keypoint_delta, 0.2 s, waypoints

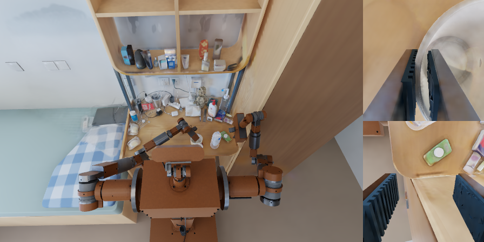R 330 1076 612, 0 97 25, -2 -25 97, 47. L 68 1245 690, 31 94 16, 58 -5 -81, 7. Camera 1339, -1 83 55, 100 2 0

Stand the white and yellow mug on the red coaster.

R499498504501501494500499503 L508518494495500505503500493
